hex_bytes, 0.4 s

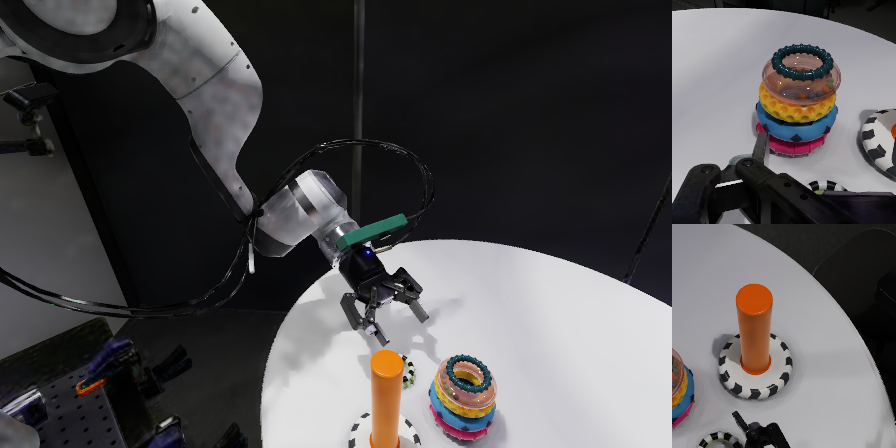R 115 429 408, 52 42 -75, -82 0 -57, 88. Camera 533, -1 47 88, 100 1 0

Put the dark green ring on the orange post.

A5B751957800800800001
